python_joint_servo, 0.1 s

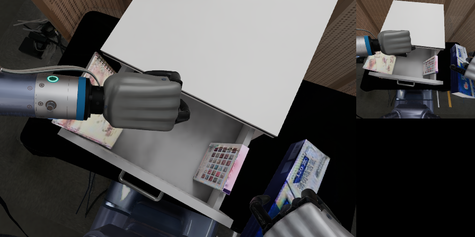R joints 8 24 33 -80 -114 109 53, 275 -214 646, 15 5 -99, 36 93 10, 51, tips -9 95 121, -21 136 143, -21 85 84, -35 80 71, -51 87 61. L joints -84 -22 -43 -74 -2 -52 82, 390 32 622, 44 4 -90, 18 -98 4, 54, tips -16 97 121, -8 139 138, 6 84 83, 22 84 71, 39 90 64. Camera 267 -44 1050, 22 8 -97, 35 -94 0
right.servo_j([0.141, 0.414, 0.584, -1.399, -1.991, 1.907, 0.931])
right.gripper.move(0.051)
right.move_thumb(-0.009, 0.095, 0.121)
right.move_index(-0.021, 0.136, 0.143)
right.move_middle(-0.021, 0.085, 0.084)
right.move_ring(-0.035, 0.080, 0.071)
right.move_little(-0.051, 0.087, 0.061)
left.servo_j([-1.474, -0.380, -0.750, -1.287, -0.033, -0.914, 1.436])
left.gripper.move(0.054)
left.move_thumb(-0.016, 0.097, 0.121)
left.move_index(-0.008, 0.139, 0.138)
left.move_middle(0.006, 0.084, 0.083)
left.move_ring(0.022, 0.084, 0.071)
left.move_little(0.039, 0.090, 0.064)

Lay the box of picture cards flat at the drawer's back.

right.servo_j([0.180, 0.353, 0.522, -1.403, -2.025, 1.909, 0.873])
right.gripper.move(0.032)
right.move_thumb(-0.009, 0.094, 0.121)
left.servo_j([-1.474, -0.401, -0.770, -1.282, -0.042, -0.957, 1.460])
left.gripper.move(0.050)
